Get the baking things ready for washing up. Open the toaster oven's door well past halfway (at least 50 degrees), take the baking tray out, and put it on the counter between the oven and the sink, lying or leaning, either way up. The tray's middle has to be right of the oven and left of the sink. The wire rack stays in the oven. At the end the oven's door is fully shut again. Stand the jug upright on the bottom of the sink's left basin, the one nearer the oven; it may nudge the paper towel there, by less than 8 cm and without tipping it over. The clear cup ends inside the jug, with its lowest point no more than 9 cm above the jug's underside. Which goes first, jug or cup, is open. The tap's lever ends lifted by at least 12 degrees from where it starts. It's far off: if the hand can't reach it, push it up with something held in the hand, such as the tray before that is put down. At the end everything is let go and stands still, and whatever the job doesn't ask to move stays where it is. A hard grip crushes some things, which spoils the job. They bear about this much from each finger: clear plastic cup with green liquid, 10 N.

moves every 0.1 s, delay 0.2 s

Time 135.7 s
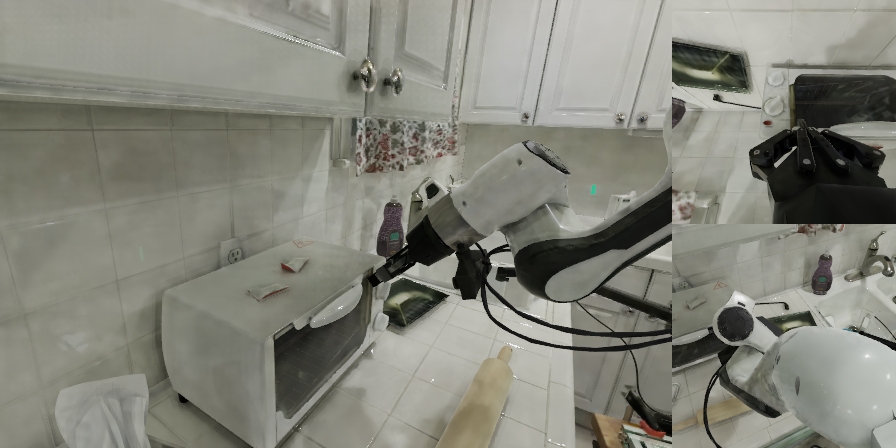C517 R519574398442572538445500416000e649482332

R499498501
R499498501
R499498501
R499498501
R499498501
R499498501
R499498501
R511493493500501500525
R521489487500501500525
R529486481500500501522
R530489480500500500513
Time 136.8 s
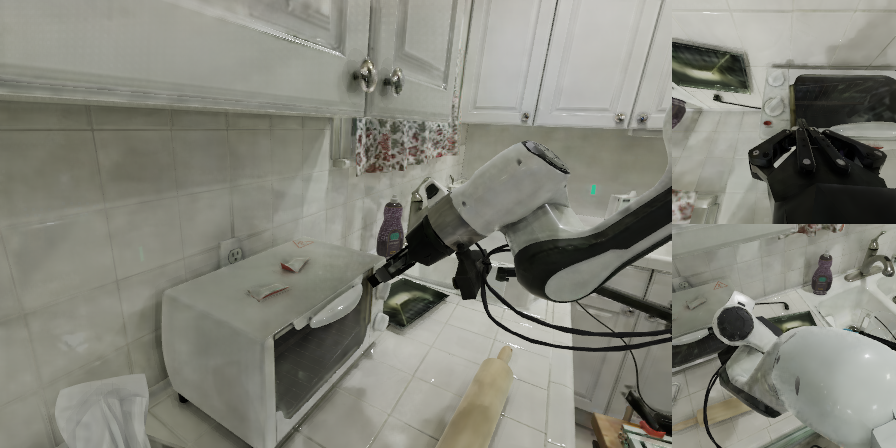C517 R519573398442572538445500416007e649482332

R535493477499500499529
R536496477499500499524
R535498478499500499522
R534499479499500499513
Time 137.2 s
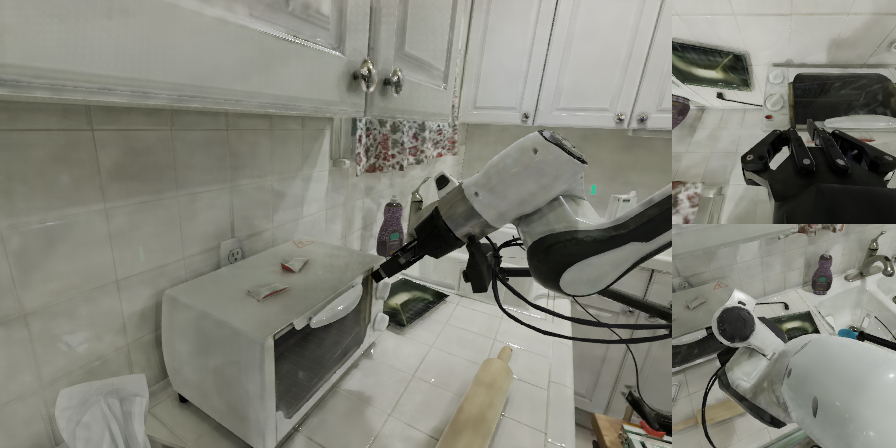C517 R522569396442571539445500417032e655482330

R531500481499500499505
R529501482
R527501483
R526502484
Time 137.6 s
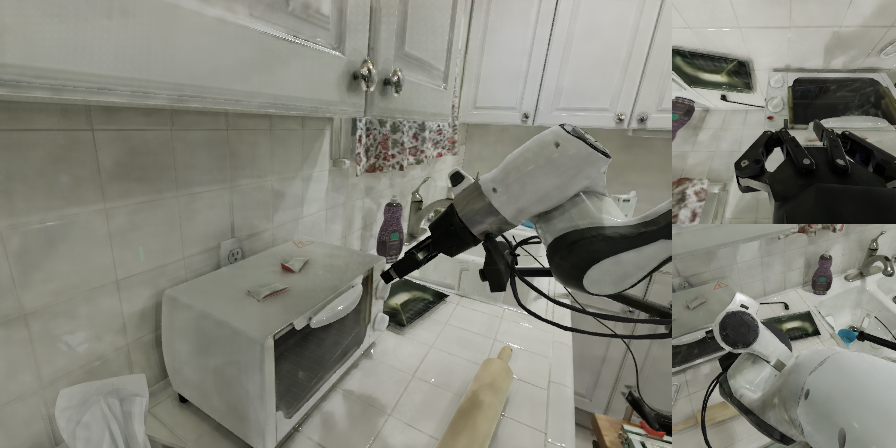C517 R527567393442571539445500417050e661482327

R526502484
R524503485
R521504487
R519504488
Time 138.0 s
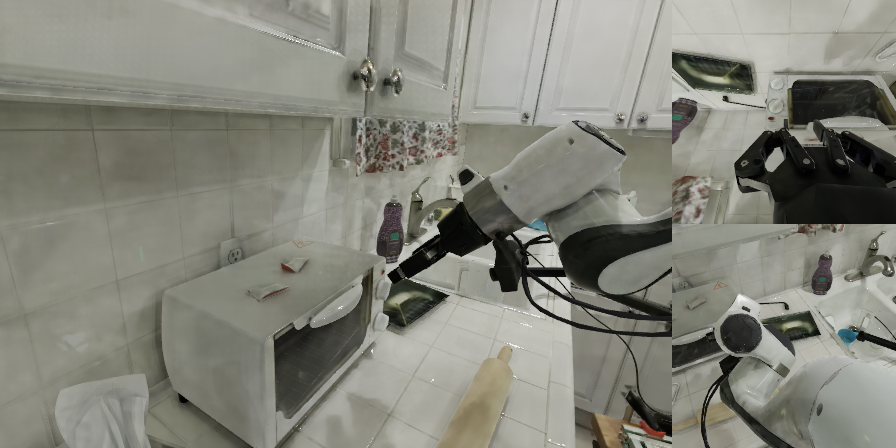C517 R529566391442572539445500417050e664483326

R517505489
R516506490
R516506490
R515505491
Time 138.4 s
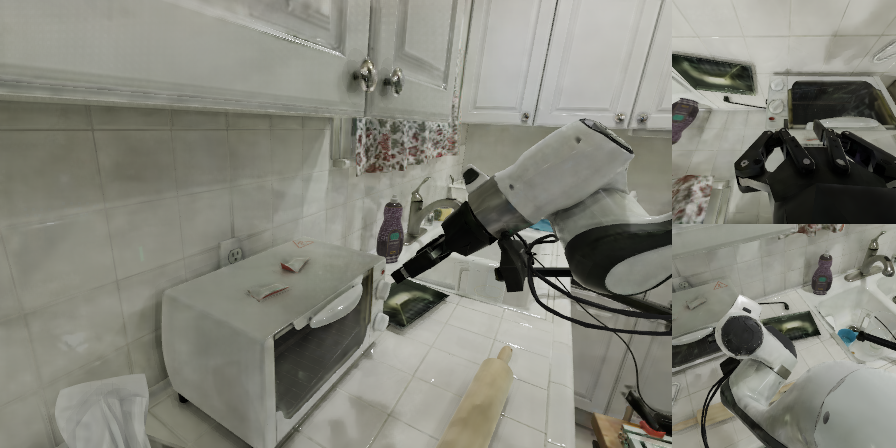C517 R531566391442572538445500417050e667483325

R511502494
R507500496
R502499499
hold
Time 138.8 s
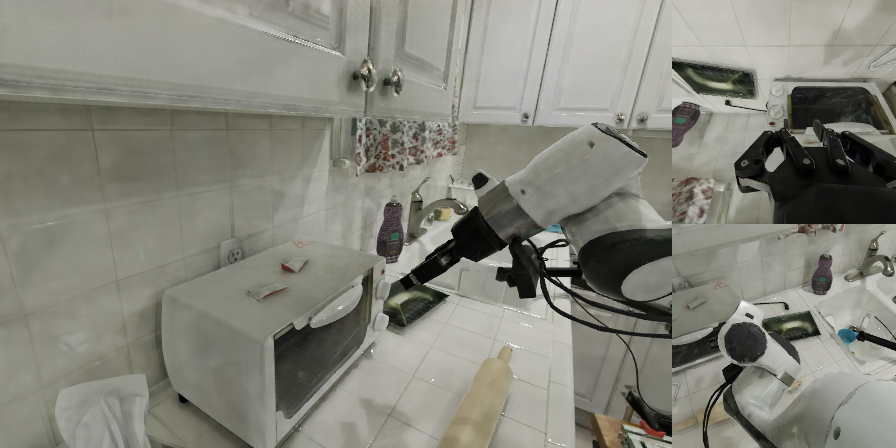C517 R534567388442572538445500417050e670483324

R497500502
R497501502
R497501502
R496501502
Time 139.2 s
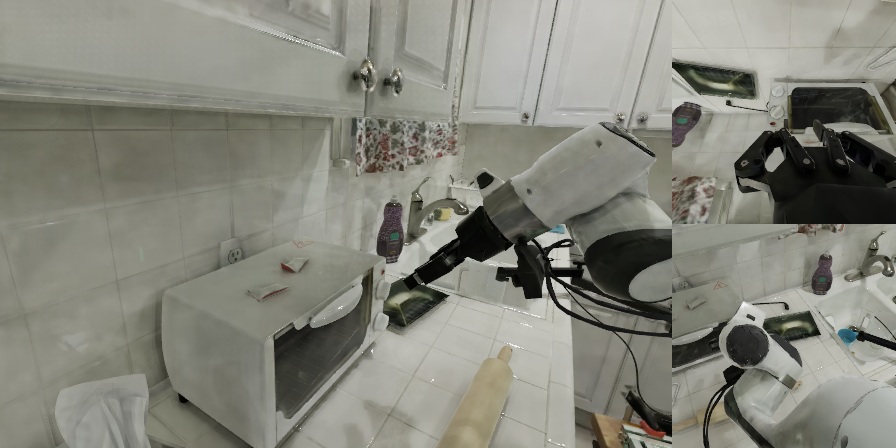C517 R535567388442572538445500417050e671484323

R496501502
R496501501
R496500501
R496499501
R497498501
R498499501
hold
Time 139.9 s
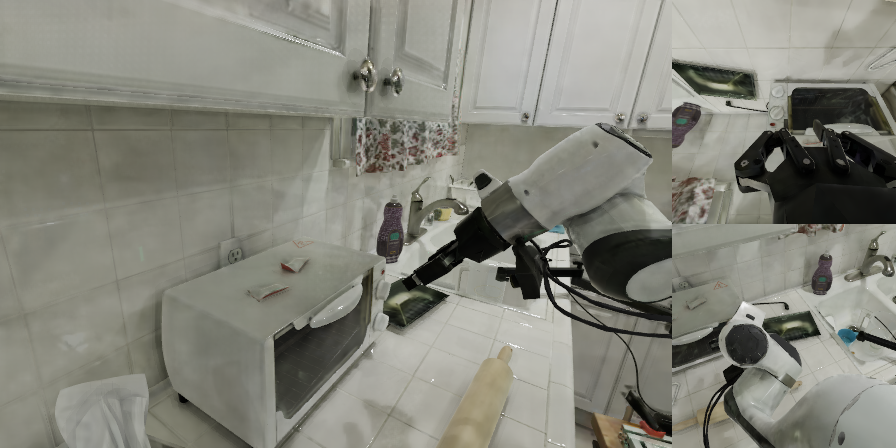C517 R535567388442572538445500417050e670484323

hold
hold
hold
hold
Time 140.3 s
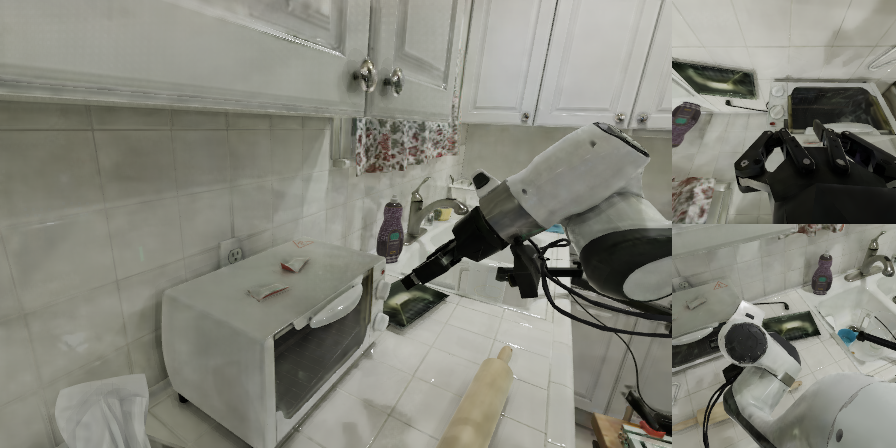C517 R534567388442572538445500417050e670483324

hold
hold
hold
hold
